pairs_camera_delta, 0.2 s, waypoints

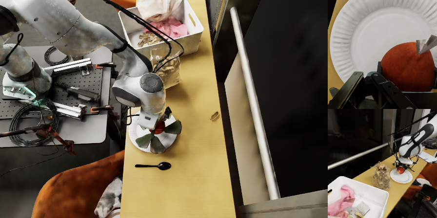R -35 71 967, 1 43 90, 90 -40 18, 64. Camera 956, 0 -46 -89

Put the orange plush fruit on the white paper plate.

position x=-14 y=-5 z=+2 rotation rx=-1.3 ry=-0.3 rz=+0.1 grip=-40
